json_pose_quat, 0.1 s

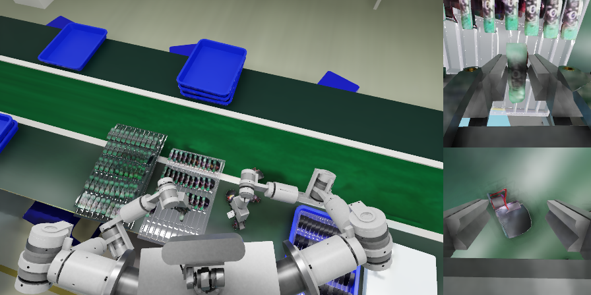R 248 -112 51, -5 9 -99, 95 31 -2, 63. L 297 145 100, -2 -7 -100, -18 -98 7, 22. Camera -84 -30 1399, 49 -2 -87, -5 -100 0
{"right": {"position": [0.248, -0.112, 0.051], "rotation": [0.046, -0.587, -0.808, -0.023], "gripper": 0.063}, "left": {"position": [0.297, 0.145, 0.100], "rotation": [0.035, 0.995, -0.089, -0.006], "gripper": 0.022}}

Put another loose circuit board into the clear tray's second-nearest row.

{"right": {"position": [0.248, -0.122, 0.044], "rotation": [0.018, -0.518, -0.855, -0.011], "gripper": 0.064}, "left": {"position": [0.297, 0.144, 0.100], "rotation": [0.035, 0.995, -0.090, -0.007], "gripper": 0.017}}
